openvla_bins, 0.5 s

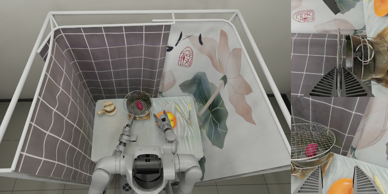R 115 138 1422, -19 -45 87, 94 -35 3, 79. L -104 162 1430, 30 -83 47, 1 49 87, 9. Camera 1517, 0 -49 -87

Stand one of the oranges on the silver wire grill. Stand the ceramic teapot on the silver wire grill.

154 153 135 126 124 136 184 129 135 143 128 128 130 55
